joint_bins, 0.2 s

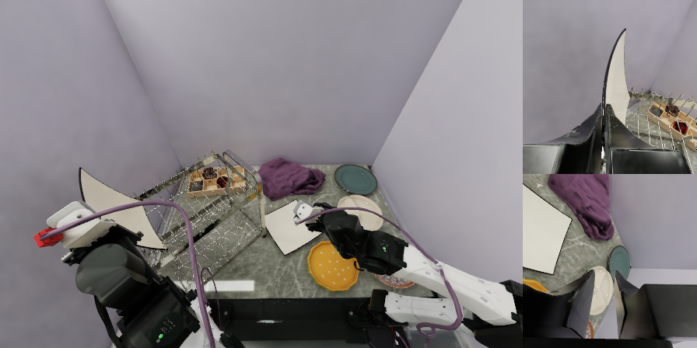R joints 60 63 64 -30 40 -41, 253 -114 317, 89 26 -36, 44 -39 81, 27. L joints 50 37 93 -51 0 -6, 92 411 515, 63 77 9, 76 -64 11, 5. Camera -101 72 880, 67 2 -74, 0 -100 -3

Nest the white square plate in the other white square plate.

150 117 126 142 114 97 80 132 128 128 128 132 128 0
